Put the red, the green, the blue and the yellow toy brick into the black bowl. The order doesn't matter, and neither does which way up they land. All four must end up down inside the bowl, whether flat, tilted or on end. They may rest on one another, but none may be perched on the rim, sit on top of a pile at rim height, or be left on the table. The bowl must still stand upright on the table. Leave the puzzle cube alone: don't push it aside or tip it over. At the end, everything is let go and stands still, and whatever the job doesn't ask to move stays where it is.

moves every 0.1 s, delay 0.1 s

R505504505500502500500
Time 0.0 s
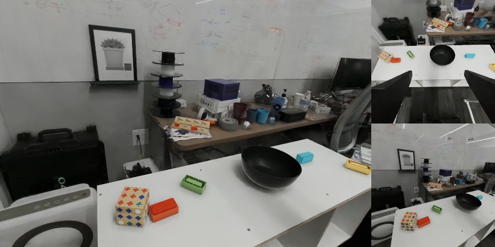C523 R580511310469565569591501541087

R510509510499505500500
R522520521498511500500
R532528530498515500500
R541537539497520500500
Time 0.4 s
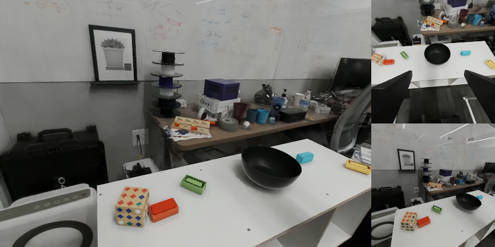C523 R586516316476566571595501532087

R545540542496522500500
R546541543496522501500
R547540543496522501500
R546541542496522501500
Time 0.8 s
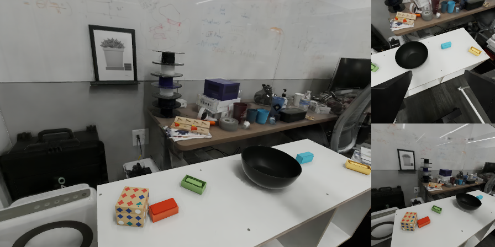C523 R605532332497570572600502502087

R546540543496521500500
R546539543496520500500
R546540543496519501500
R546540543497519501500
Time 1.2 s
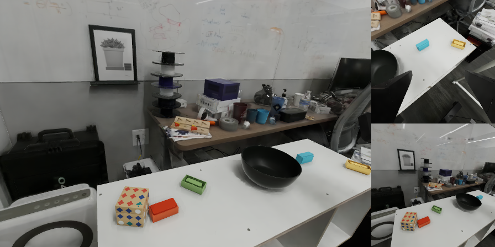C523 R623549348517574565596501474087

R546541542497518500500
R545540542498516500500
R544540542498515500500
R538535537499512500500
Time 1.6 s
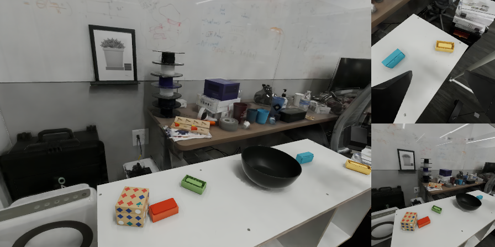C523 R641566365532577556588499452087

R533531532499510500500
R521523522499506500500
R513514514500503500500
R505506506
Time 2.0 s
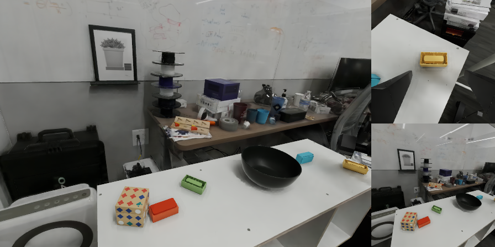C523 R653578376538577551581498441087

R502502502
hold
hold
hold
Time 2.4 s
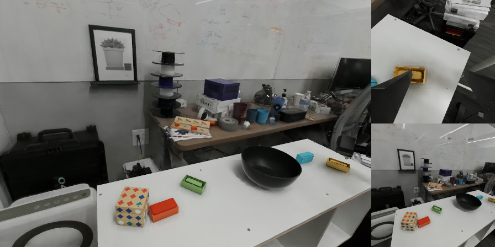C523 R654579376539577551581498441087

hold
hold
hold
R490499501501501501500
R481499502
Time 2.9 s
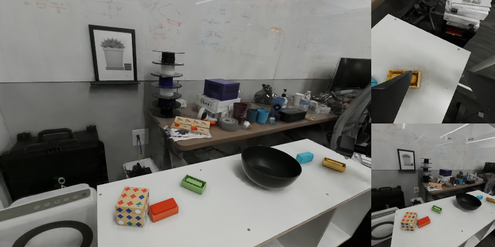C523 R653579376538577551581499441087

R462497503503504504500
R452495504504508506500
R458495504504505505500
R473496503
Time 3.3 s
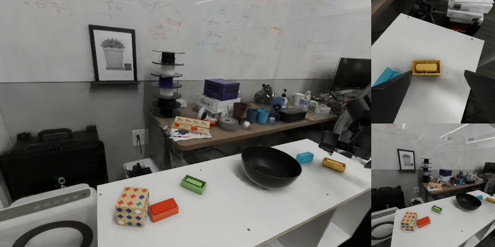C523 R638578378538577551577505436087

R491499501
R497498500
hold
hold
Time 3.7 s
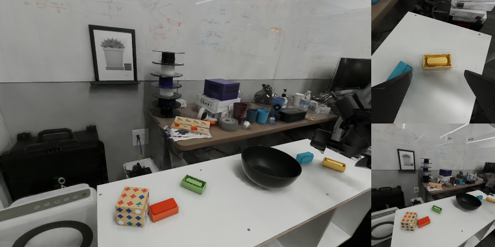C523 R634577378537577552577506436087

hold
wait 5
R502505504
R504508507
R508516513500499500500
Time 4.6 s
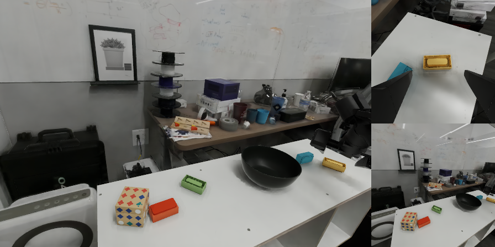C523 R634578379538577552577506436087

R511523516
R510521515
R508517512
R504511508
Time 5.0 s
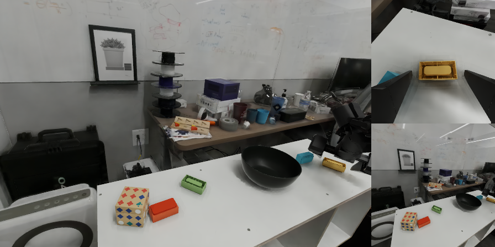C523 R639586385537577552577506436087

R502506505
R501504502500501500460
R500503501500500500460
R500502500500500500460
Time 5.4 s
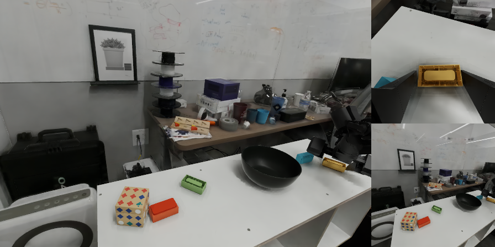C523 R639588387537576553577506436066

R500503499499500500460
R500502499499500500460
R500501499499500500460
R499495499
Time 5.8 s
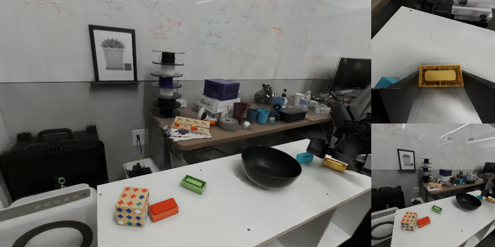C523 R639588387537577552577506436059

R497489499
R484475496499496500490
R473464493499493500490
R455463488497487500490
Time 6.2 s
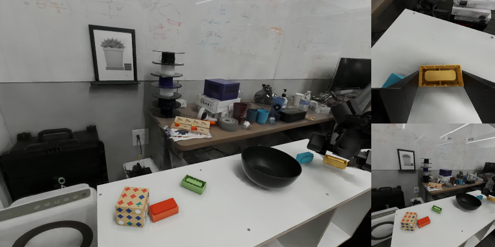C523 R636582386536577552578505438059

R445467485495482499490
R438472483493478498490
R436476483493477498490
R436479483493477498490
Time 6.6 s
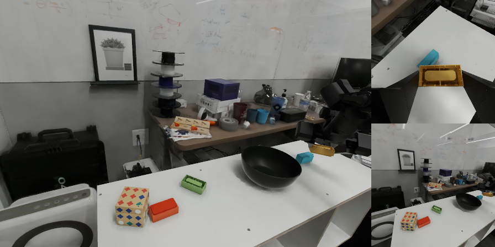C523 R614569380523581554592501460059

R435481482493476499490
R435485482494476499490
R435487482495477498490
R446498485496482498490
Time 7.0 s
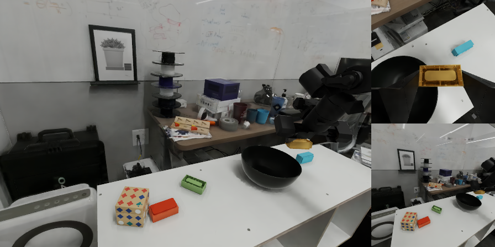C523 R588562374506586551600497492059

R455506488497486499490
R475513494499493500490
R488513497
R497507500
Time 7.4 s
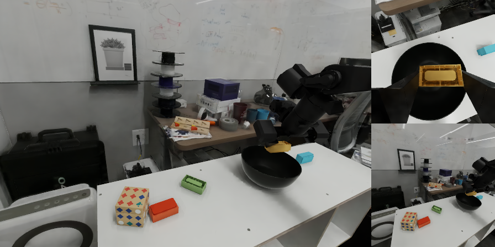C523 R572566370499587549600497508059

hold
hold
hold
hold
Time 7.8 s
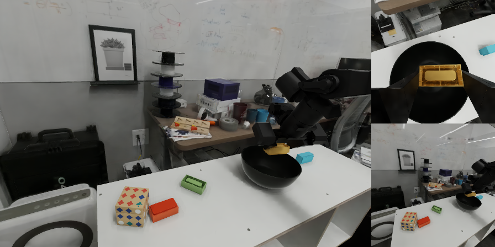C523 R572566370499587549600496508059

R500506500500498499490
R500514499500496498490
R500527499500493497490
R500535500500490495490
R500533500500493496490
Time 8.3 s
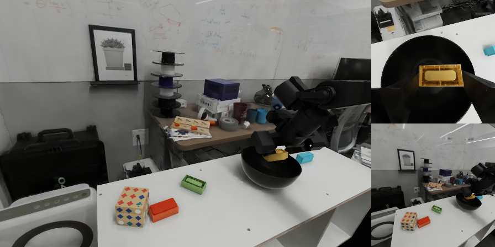C523 R572574370498587549599493515059

R501528500500497498490
R499516500
R500510500
R500505500500500500515
